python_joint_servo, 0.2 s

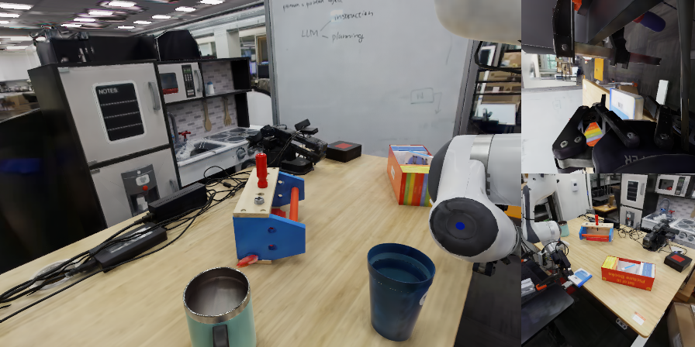R joints 7 52 5 -136 -75 117 93, 273 -109 22, -15 -86 -48, -2 49 -87, 74. Camera 310 562 386, 61 -70 -36, -77 -64 -6
arm.servo_j([0.130, 0.907, 0.085, -2.368, -1.305, 2.042, 1.617])
arm.gripper.move(0.074)

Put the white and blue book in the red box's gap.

arm.servo_j([0.110, 0.907, 0.058, -2.383, -1.338, 2.070, 1.617])
